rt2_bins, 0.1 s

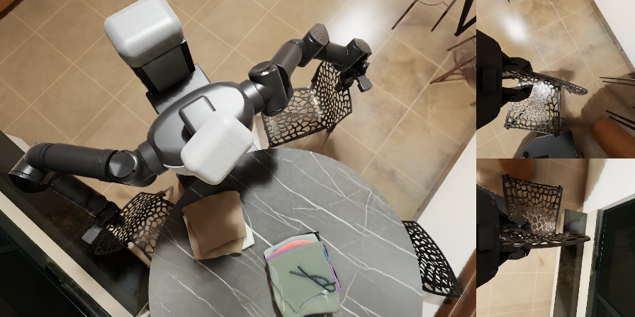R -1 -581 -49, 10 -31 -95, -91 -41 4, 25. L 35 772 -31, 14 2 -99, -21 -98 -5, 26. Camera 240 -35 1203, -15 10 -98, 55 84 0

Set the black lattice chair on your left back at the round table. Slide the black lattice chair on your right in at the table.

0 128 128 128 128 128 128 255 128 128 128 129 128 131 255
